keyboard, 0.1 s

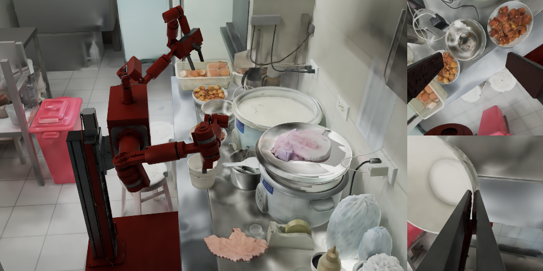R 4 1166 1419, -3 99 13, 14 14 -98, 2. L -34 894 1991, 28 96 4, -53 19 -82, 81. Camera 1293, 0 56 83, 100 0 0

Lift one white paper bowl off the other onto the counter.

R> a2 r22 x1 L> x1
